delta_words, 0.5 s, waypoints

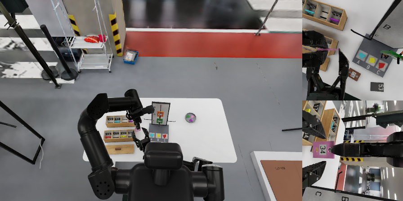R -98 1173 544, -36 17 92, 93 0 37, 59. L -99 1136 543, 0 100 0, 37 0 -93, 5. Camera 1324, 0 82 57, 100 0 0

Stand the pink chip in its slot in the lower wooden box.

R right 15 up 4 near 18 cw 1 open 1 L left 1 away 4 tipaway 0 close 5
